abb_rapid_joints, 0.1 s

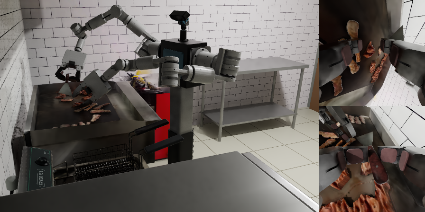R joints 44 63 66 66 -121 -67 57, 663 -457 507, 57 55 -61, 79 -59 20, 0. L joints -12 103 18 -62 -96 27 -111, 647 -284 425, 35 -69 -63, 29 -55 78, 71. Torso joints 338. Base. Camera 1291 1548 1069, -54 -77 -34, -82 58 0
T_ROB_R: MoveAbsJ [44.4,63.1,65.6,65.7,-121.4,-66.7,56.5], vmax, fine, tool0;
T_ROB_R: g_MoveTo 0.0;
T_ROB_L: MoveAbsJ [-11.9,103.5,18.0,-62.2,-95.9,27.1,-110.6], vmax, fine, tool0;
T_ROB_L: g_MoveTo 70.8;
Set_torso [338.1];
Set_base [0.0,0.0,0.0];

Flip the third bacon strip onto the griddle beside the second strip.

T_ROB_R: MoveAbsJ [45.5,63.4,64.9,63.7,-122.4,-68.4,59.1], vmax, fine, tool0;
T_ROB_L: MoveAbsJ [-11.1,104.0,18.5,-61.5,-95.7,26.4,-110.4], vmax, fine, tool0;
T_ROB_L: g_MoveTo 70.7;
